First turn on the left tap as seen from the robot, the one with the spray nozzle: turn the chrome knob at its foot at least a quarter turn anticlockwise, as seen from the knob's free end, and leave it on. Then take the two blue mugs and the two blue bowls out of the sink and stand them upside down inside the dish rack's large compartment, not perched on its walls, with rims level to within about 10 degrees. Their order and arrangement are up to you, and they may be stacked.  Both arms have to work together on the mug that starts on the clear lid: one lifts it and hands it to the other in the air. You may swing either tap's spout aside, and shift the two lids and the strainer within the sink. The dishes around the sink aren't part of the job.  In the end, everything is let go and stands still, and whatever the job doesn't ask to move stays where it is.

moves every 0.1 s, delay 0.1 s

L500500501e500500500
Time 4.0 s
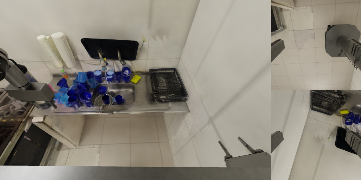C549 R608639295499536593405529487078e573597174 L389626329499600501600501498078e348582291 E500548

R498500500 L497499504499497499500e499500499
R498500500 L497498509500495496500e499500499
L498498513500493494500e499500498
L498497517500492492500e500500499
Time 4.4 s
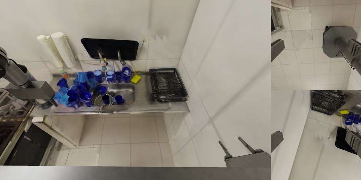C549 R608639295499536593405530487078e573597174 L389625331504600502600496501078e348582291 E500548

L497495522500490490500e500500499
L496494525500488488500e500500499
L495493528500488486500e500501499
L493493531501487484500e501501499
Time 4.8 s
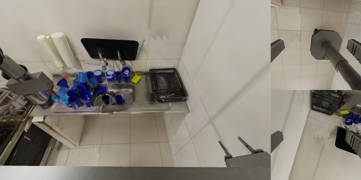C549 R608639295499536593405530487078e573597174 L389623341519598504597480515078e348582290 E500548

L491491533501485482500e501502498
L489490534502484480500e501502499
L487490535503483478500e501502498
L485491535503483477500e502502499
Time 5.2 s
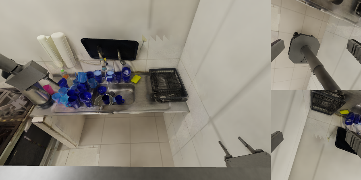C549 R608639295499536593405530487078e573597174 L385619356544589514582454533078e349583290 E500548

L483492534503483476500e503502500
L481493533503482475500e503502500
L480495531503481475500e503503500
L479499530503481474500e504504500
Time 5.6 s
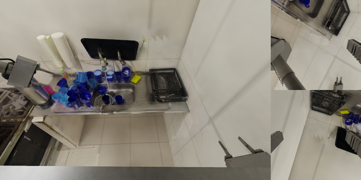C549 R608639295499536593405530487078e573597174 L378616371566567533550427547078e350585289 E500548

L480503527503481474500e505503500
L483505524503481474500e505504500
L486509521502482474500e505503501
L490512518500483474500e505501502
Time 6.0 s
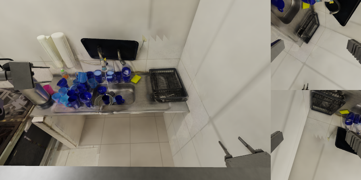C549 R608639295499536593405530487078e573597174 L370618383574538556506414550078e352587289 E500548

L495513516500484475500e506502501
L501516513499485476500e507505501
L507517511498486477500e507505501
L513516510497488479500e506504501
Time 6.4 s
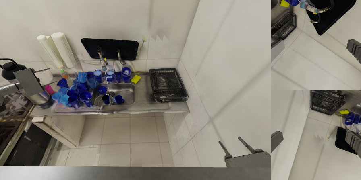C549 R608639295499536593405530487078e573597174 L369625389567513573464419547078e355588290 E500548

L517514509497490480500e507504502
L521513507497491481500e506503502
R500502499 L524511506497493482500e506503502
L525507505497495484500e506503502
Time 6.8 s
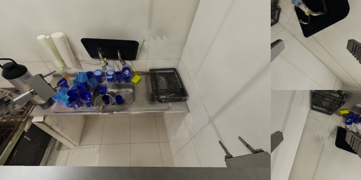C549 R608638295499536593405530487078e573597174 L376631393557499582437435543078e358589291 E500548

L524505503497496486500e504501501
L522503502497497488500e503499501
L519501502498498491500e502500501
L514499502498498493500e502500500
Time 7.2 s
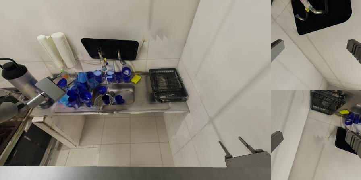C549 R608638295499536593405530487078e573597174 L386634395551493586424449541078e360590292 E500548

L509499501499499495500e501500500
L503498500e501501500
hold
hold
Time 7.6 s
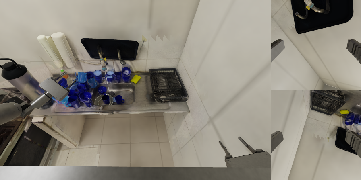C549 R608638295499536593405530487078e573597174 L389634395550492586422454541078e361590292 E500548

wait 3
L503505499499500500500e500501500
L511519495495501500500e502505499
L522538489490501499500e506510498
L534556482486502499500e510516496
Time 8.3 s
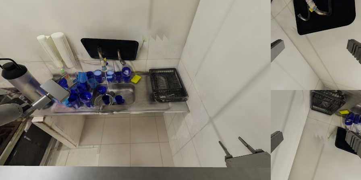C549 R608638295499536593405530487078e573597174 L392639394550496586421456544078e361591291 E500548

L546569474483504499500e514522494
L557579463480505500500e516525491
L568584450478506500500e517527489
L577583439478507500500e520530486
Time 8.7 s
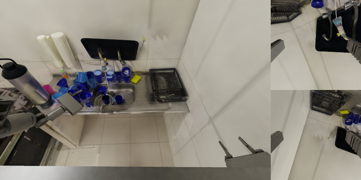C549 R608638295499536593405530487078e573597174 L413669381555518582424470558078e367600288 E500548

L583577429478509501500e523531483
L588568421479510501500e524530481
L589556418481510502500e526531478
L588544417483510502500e527530475
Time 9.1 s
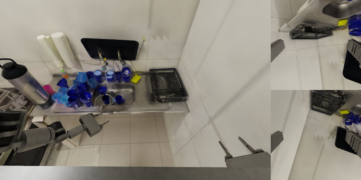C549 R608638295499536593405530487078e573597174 L449700350564543564433490574078e377612281 E500548

L583531422486509503500e528528472
L576519430489507503500e529525470
L566509443492505504500e529522469
L556502456494503505500e528519468
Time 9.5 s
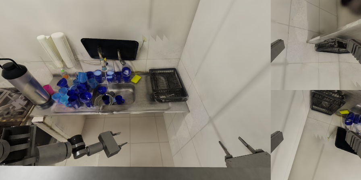C549 R608638295499536593405530487078e573597174 L483712319568557546442502582078e389623269 E500548

L543497469496500506500e528516468
L530495482497496508500e527514467
L517496493498494509500e526510469
L505497501499492509500e524507471
